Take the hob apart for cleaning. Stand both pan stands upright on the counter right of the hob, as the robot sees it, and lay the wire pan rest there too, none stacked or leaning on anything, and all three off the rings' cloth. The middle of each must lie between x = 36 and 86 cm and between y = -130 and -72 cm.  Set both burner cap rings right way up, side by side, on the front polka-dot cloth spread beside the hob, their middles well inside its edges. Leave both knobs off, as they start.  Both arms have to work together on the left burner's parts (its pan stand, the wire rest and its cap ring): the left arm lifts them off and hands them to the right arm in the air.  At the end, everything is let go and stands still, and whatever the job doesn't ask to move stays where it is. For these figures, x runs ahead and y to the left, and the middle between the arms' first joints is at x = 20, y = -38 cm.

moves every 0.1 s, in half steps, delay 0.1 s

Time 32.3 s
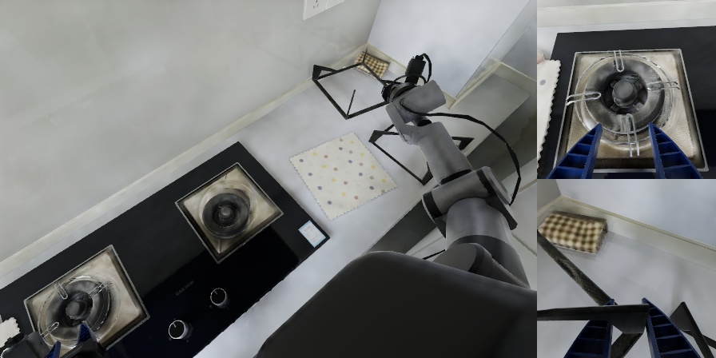C560 R610672438529554579594500466027e597629317 L401666256451564559577500564045e439633151

hold
hold
R502508500 L498506502500498500485
R504514501502502502490 L498512502500496500485
R504526499503502505490 L499520506500496500491
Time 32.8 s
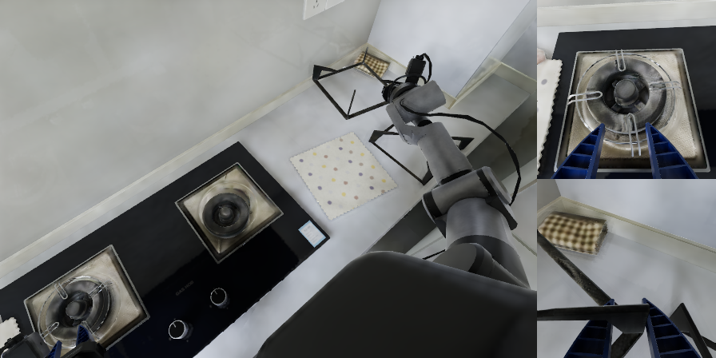C560 R611673439529553580594500465027e597630316 L400668255450564558576500565031e440634152

R500534498 L496518512
R505542497501502504490 L496520512500498498500
R505544497 L496520512502496500500
R498540500 L496520512
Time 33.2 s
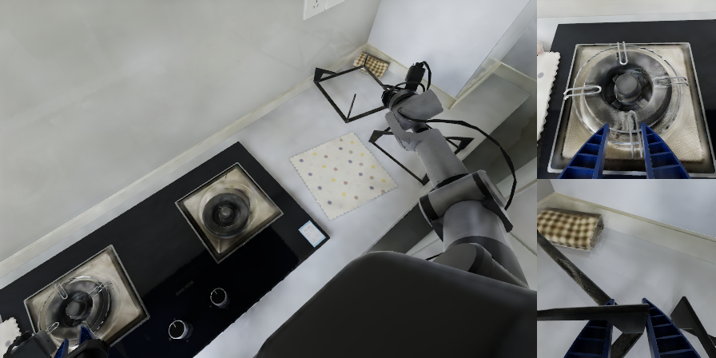C560 R612680438529552580593502464027e595632316 L399673256449564556574500567031e441637153

R496536499500502502490 L500520512
R494532499 L498514512
R492530499 L498514512500498500500
R494520499 L499506510e506518513
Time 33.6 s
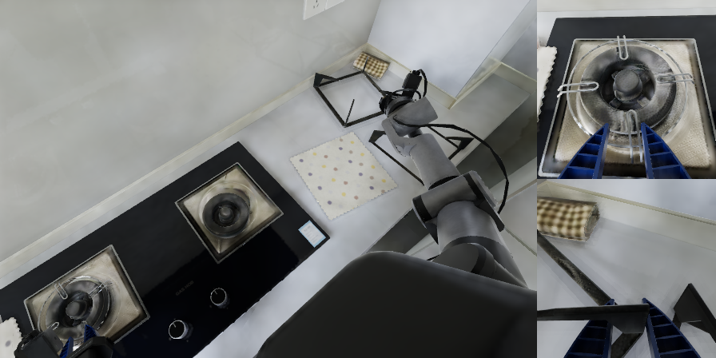C560 R612685438530552580593503464027e593633317 L399676257448565556573501568031e442640154

R494518499 L499504510
R494518499 L497506510
R494516499 L497504510
R494514499 L499504508
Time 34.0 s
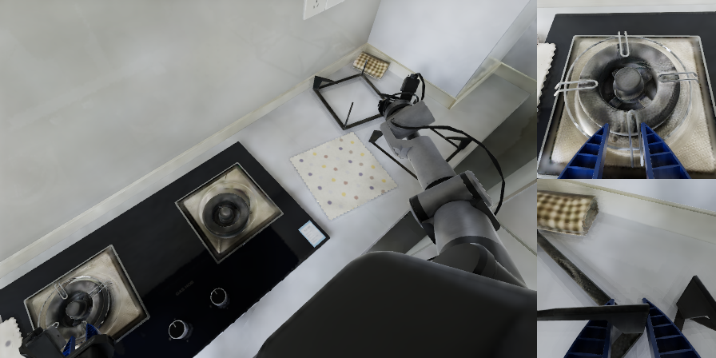C560 R612688438530552580593503463027e592633317 L399678258448565555573501568031e443642155

R494514501 L499502510
R494516499 L499504508
R494516499 L499504510
R494516499 L499506510
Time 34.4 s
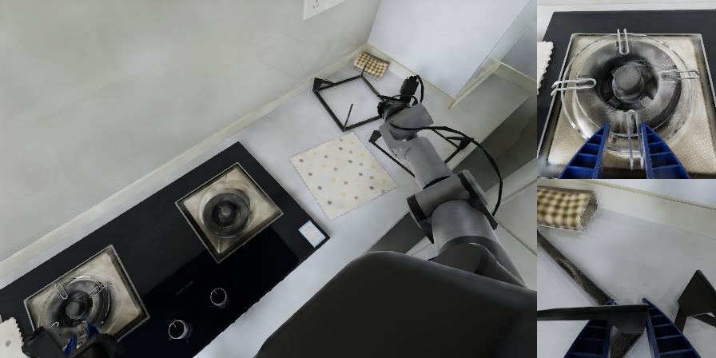C560 R612690438530552580593503464027e590634317 L398680258448565555573501568031e444643156

R492512499 L501502508
R494508499 L499498506
R494504501 L499498506
R494504499 L499498506e505508505
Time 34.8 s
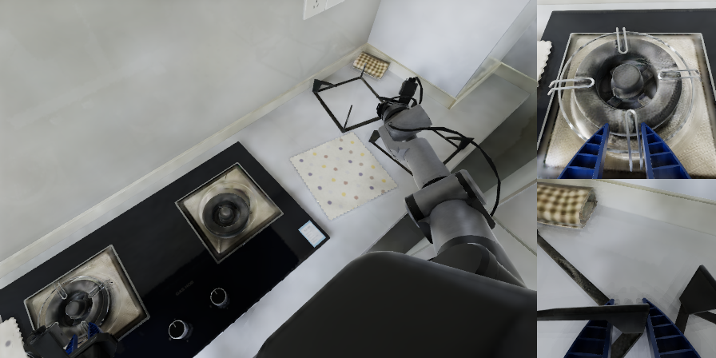C560 R612690438530552580593503463027e590634318 L398680258448565556573500568031e444643156

R494504499 L499498506e505508505
R494504499 L499498504
R498504500 L499498504
L499498504
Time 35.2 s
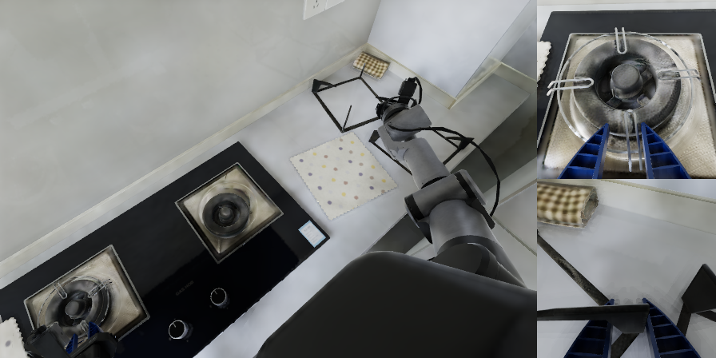C560 R612691438529552580593503464027e590634318 L398680259448565556573500568031e445644156

hold
hold
hold
hold
R500502498500500500519 L500498500500500500469
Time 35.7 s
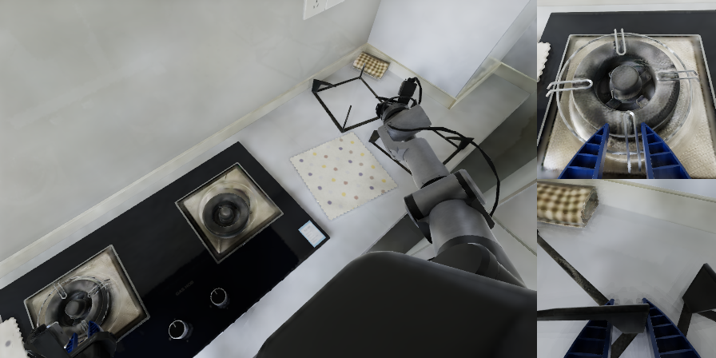C560 R612691439529552580593503464027e590634318 L398680259448565556573500568031e445644156

R500502498500500500519 L500498500500500500469
R500502498500500500516 L500500500502500500483
R505506495 L500500500502500500491
R505506495 L500502498500500500491
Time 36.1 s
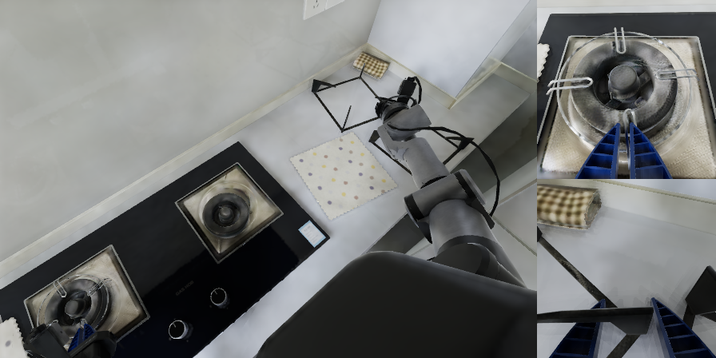C560 R611690439529552580593504464045e590634318 L398679260448564557574500568009e445644156

R503504496 L501504496498500500491
L501502496
R499498496
R497496492
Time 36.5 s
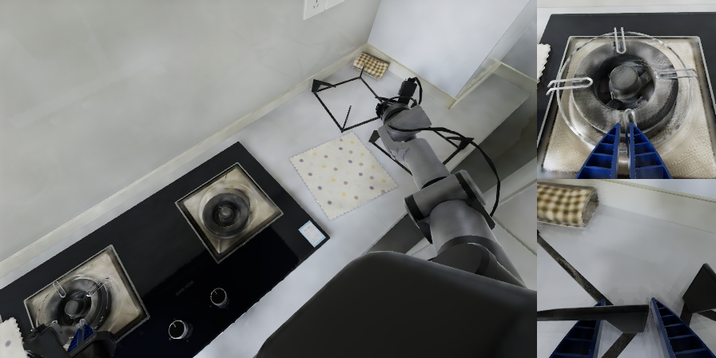C560 R611690438529552580593504464045e591634317 L398680259448564556573500568009e444644156

R494492487 L500498500
R494490483 L500492500
R491482477 L500488500
R490478468 L500484500
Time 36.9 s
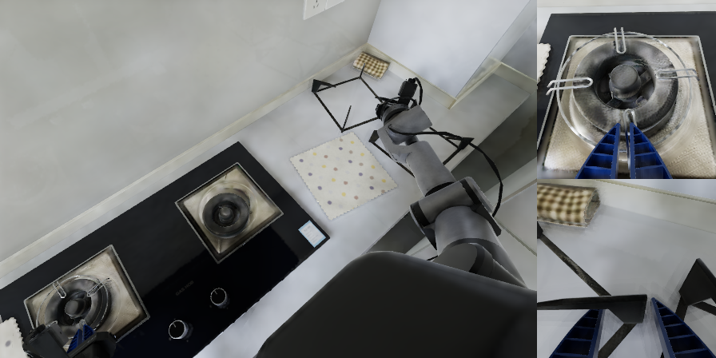C560 R610687434530552580593504463045e597636312 L398679259448565556574500568009e444643156

R486464468500490498500 L500480502
R488450470498480498500 L499474504
R497434479499472496500e566478465 L499466508
R500426488501468496500e565462471 L500458512
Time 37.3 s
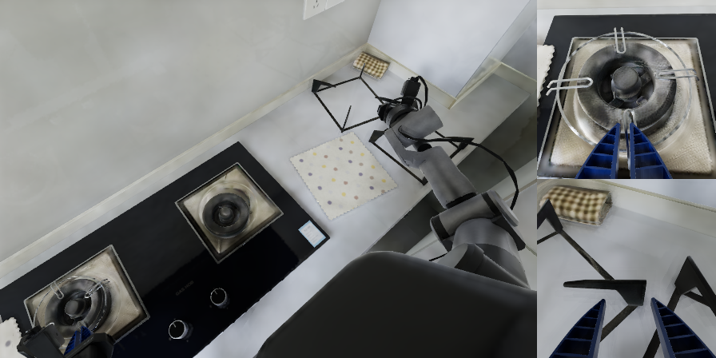C560 R607679429519553582597502476045e606634306 L399675258448565555573500568009e442642157

R496428487498466498500 L511458524502506500491
R492430485497464493500 L519460535502510502491
R477442477493466493500 L524474542502512502491
R464456471489470492500 L532488547502512500491
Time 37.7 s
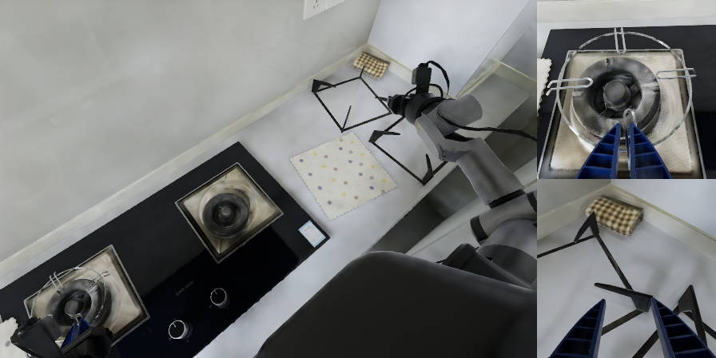C560 R602666424497557582600501504045e618622303 L403669264452565559577500563009e438641161

R452472469487474490500 L534494547502512500491
R446482468487478490500 L533494549502514500491e475496531
R440488467489478492500 L534496547502514500491e473492531
R440486467489478494500 L534494545502514502491
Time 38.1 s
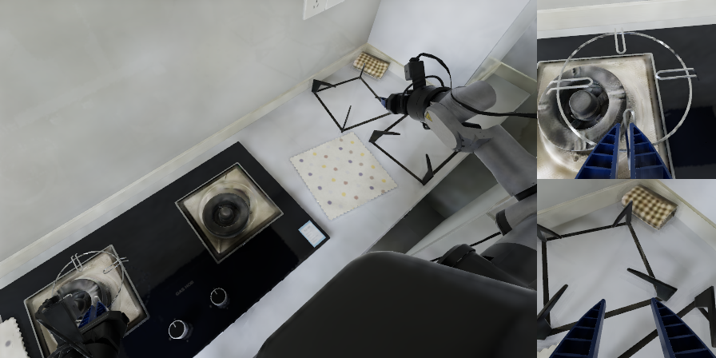C560 R590663418487565575598496520045e621614303 L410669273458565563583500556009e435642167

R442488466489480494500 L534494545502512502491
R442486468489480492500 L534494547502512500491
R440490465489478494500 L536494547500512500491
R438490465491478495500e497490510 L536494546500512500491e480496540
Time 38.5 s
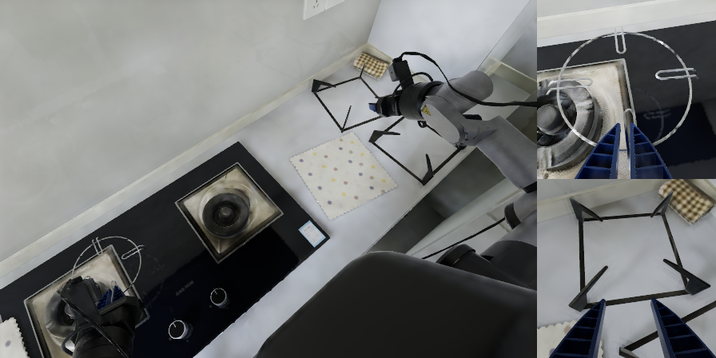C560 R580661411480571568594495533045e622610304 L416669280462565566586500550009e432643173

R441490463493478495500e497492508 L538494548502514500491e479492537
R436484465492478497500 L536494546502514502491
R441486463492478497500 L538494544502514502491
R441486463492478497500 L538494544502514500491
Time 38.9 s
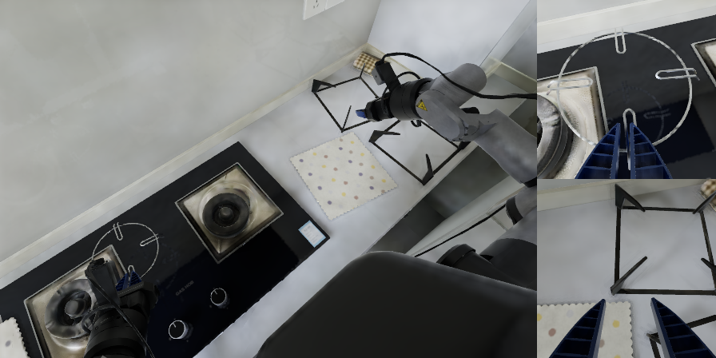C560 R568659403472575559588495547045e621608306 L424669288468565569591500542009e430643180

R441490461494478497500 L536494544500512500491
R441488463494478497500 L538494546500512500491e486492544
R441490459494478499500 L540494546502514500491e484488542
R441488459496478499500 L538494544502514502491
